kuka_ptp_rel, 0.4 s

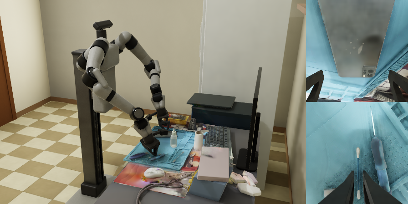R joints -41 58 -66 -86 34 26 -27, 422 -293 21, 21 26 -94, 78 -63 0, 11. L joints -37 24 -71 -101 -67 3 -79, 404 -25 54, 25 10 -96, -36 93 0, 89. Camera 900 -1663 843, -31 89 -34, 94 33 0

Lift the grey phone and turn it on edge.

R: GRIP(12.3)
L: PTP_REL {A1 -0.42, A2 -0.51, A3 -0.67, A4 1.68, A5 0.37, A6 0.01, A7 1.29}
L: GRIP(90.0)
